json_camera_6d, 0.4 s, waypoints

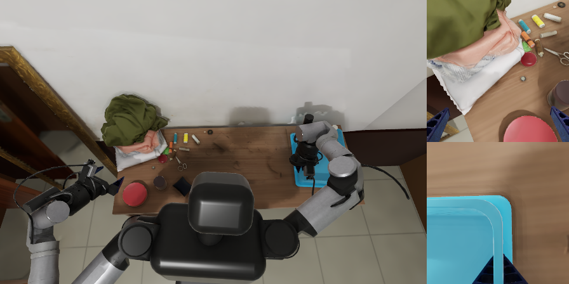R 420 144 1147, 8 72 69, -99 1 11, 5. L -418 127 968, 34 -40 85, 91 38 -19, 103. Camera 1136, 1 -43 -90
{"right": {"position": [0.420, 0.144, 1.147], "rotation": [-0.073, 0.697, -0.713, -0.994, 0.005, 0.107], "gripper": 0.005}, "left": {"position": [-0.418, 0.127, 0.968], "rotation": [0.248, -0.833, -0.495, 0.906, 0.381, -0.186], "gripper": 0.103}}

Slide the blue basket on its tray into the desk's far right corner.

{"right": {"position": [0.435, 0.131, 1.152], "rotation": [-0.058, 0.711, -0.700, -0.996, 0.010, 0.093], "gripper": 0.000}, "left": {"position": [-0.418, 0.127, 0.968], "rotation": [0.248, -0.833, -0.495, 0.906, 0.381, -0.186], "gripper": 0.103}}
